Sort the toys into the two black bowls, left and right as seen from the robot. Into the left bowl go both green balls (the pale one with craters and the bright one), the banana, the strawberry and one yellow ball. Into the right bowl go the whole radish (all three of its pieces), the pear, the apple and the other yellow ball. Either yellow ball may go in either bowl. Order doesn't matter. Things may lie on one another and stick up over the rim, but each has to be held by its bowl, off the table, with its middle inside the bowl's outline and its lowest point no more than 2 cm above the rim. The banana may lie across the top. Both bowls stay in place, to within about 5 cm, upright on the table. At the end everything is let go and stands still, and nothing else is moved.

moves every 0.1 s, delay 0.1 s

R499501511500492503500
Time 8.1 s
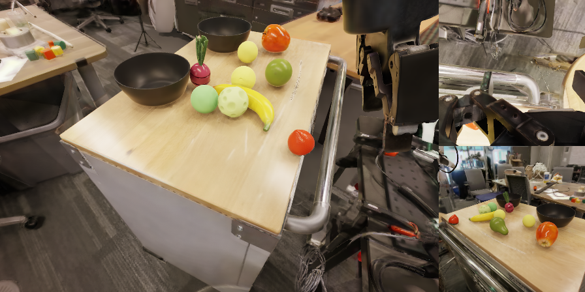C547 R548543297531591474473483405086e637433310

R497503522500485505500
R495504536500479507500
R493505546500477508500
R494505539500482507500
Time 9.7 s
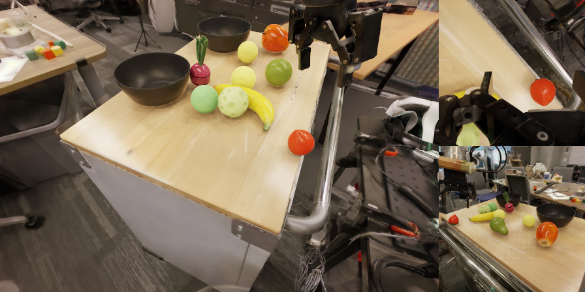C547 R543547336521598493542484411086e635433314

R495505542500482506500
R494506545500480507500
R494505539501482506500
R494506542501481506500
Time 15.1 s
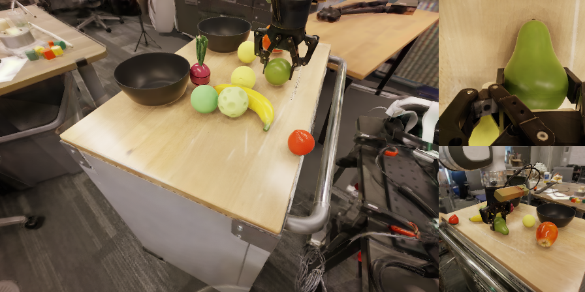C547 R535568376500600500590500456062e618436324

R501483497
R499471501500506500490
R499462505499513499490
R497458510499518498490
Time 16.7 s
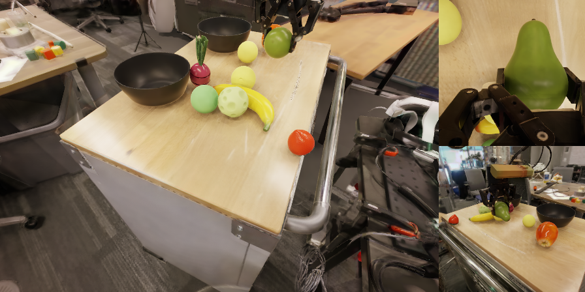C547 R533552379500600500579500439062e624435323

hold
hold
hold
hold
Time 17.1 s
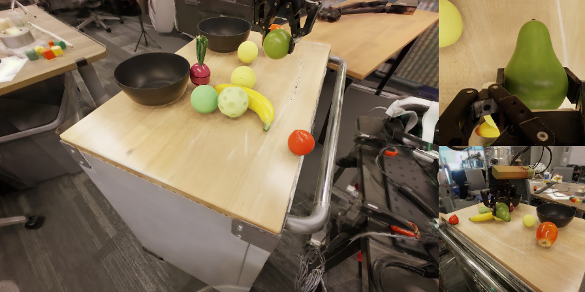C547 R533553380501600500579499439062e623435323

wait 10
R497493505500506501490
R493487511500512501490
R486486523499516500490
R480487532499516500490
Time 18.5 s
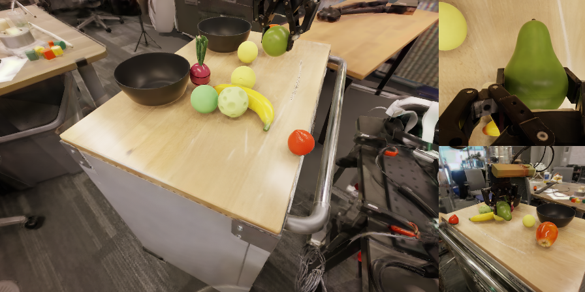C547 R532551382500600501575501434062e622435323

R478492534498514499490
R474499538498514499490
R471504539497514498490
R468505542497514498490
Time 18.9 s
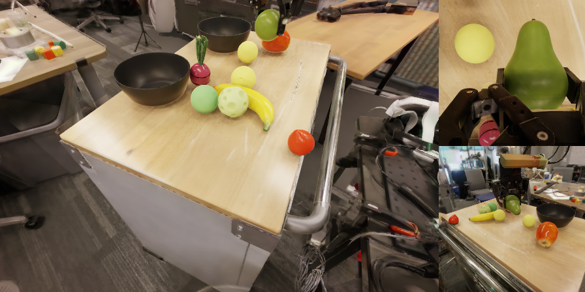C547 R526545393499600502564502423062e617437326

R473506532497510498490
R472506533497510499490
R471506534497511499490
R469505539498513499490
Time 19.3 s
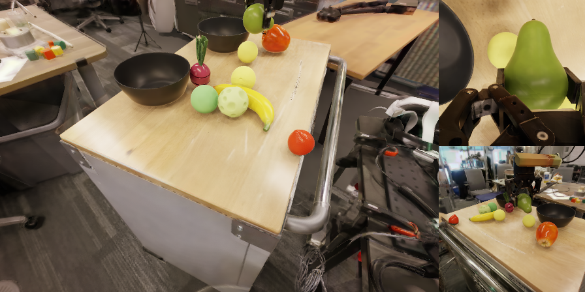C547 R521545401500600502556502417062e609440330

R474505531498510499490
R473508533498510499490
R471509534497510499490
R468509540497512499490
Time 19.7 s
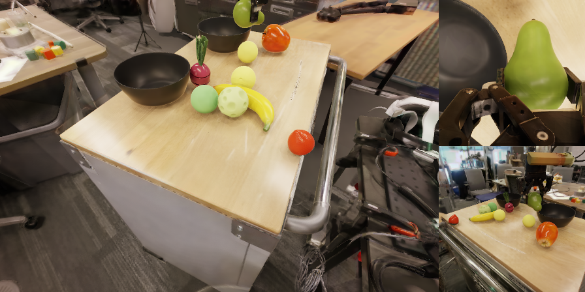C547 R514545412500600502546502411062e601446336

R473509532498509499490
R471513534498510499490
R469516534498511499490
R466517538498512500490
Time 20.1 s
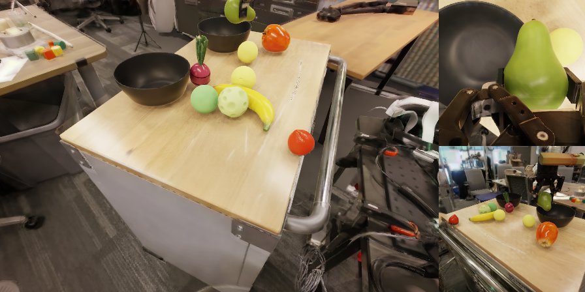C547 R509545421500600501538501407062e594452341

R472516531498509500490
R473523530498510499490
R473529528498511499490
R472531527499511499490
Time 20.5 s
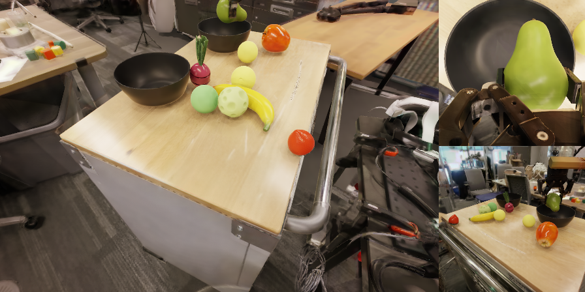C547 R504549430500600501527501404062e587460347

R476534521499511500490
R480534514499511500490
R484531508499510500490
R486526505499509500490
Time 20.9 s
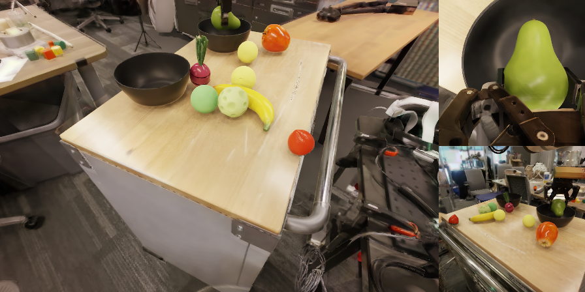C547 R500557436501600500514500401062e582470352

R488519503499506500490
R489517502499506501490
R490516500499507501490
R491517500499508501490
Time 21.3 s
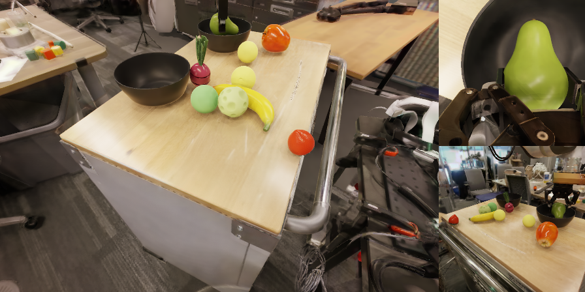C547 R499561437501600500508500400062e581473353

R491518500500508501490
R491518500500507501490
R491516500500505501490
R490514500
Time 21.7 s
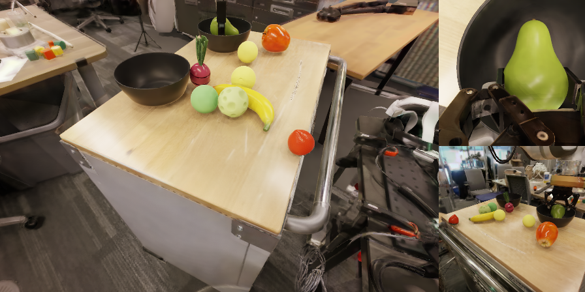C547 R499563437502600499500499400062e580474354

R490512501501501501514
R490510501501500501513
R490510501501500501513
R490510501501500501508
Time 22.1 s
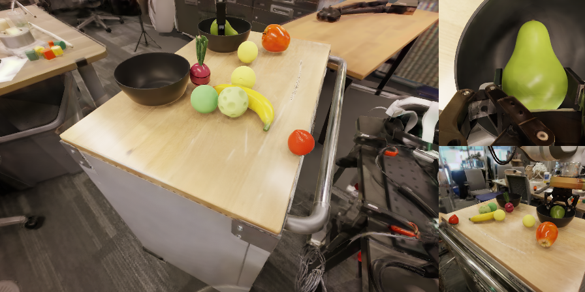C547 R499564437502600498499499400070e580474354

R491509501
R493507500
R496504500
hold
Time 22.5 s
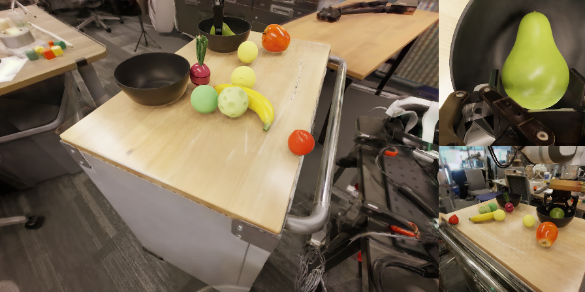C547 R497566437501600499499499400074e578476354

R501498500
R502497500
R502498500
R501499499
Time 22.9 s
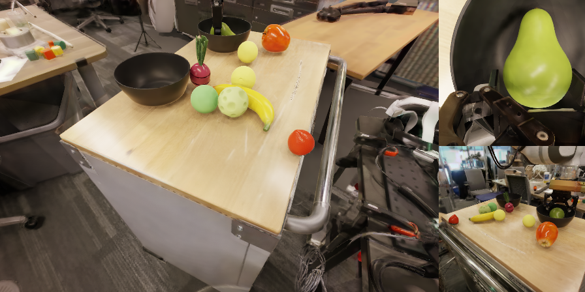C547 R496567438501600500499500400074e578477354

R501499498
R501499498
R501499498
R501499498
R501499498
R501499498
R501499498
R501499498
R501499498
R501499498
R501499498
R502499498
R502500498
R502500499
R503501499
R503501499
R502500499
hold
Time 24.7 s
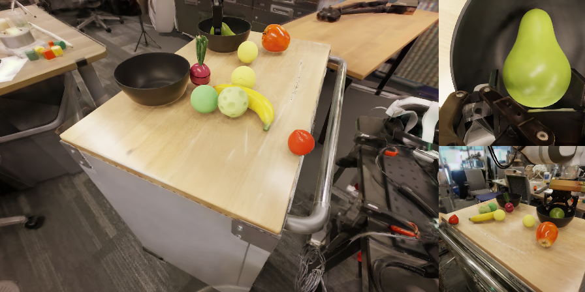C547 R496566437501600500498500400074e578477354

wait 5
R500490500
R500480500500498500500
R502465491500492500509
R504454482501487500509
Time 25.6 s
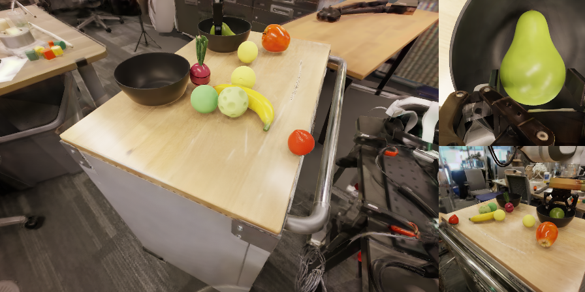C547 R497564436501600499499499400075e579475353

R508460470501484500507
R512470459501484499500
R515481452501485499500
R513491464502489499500
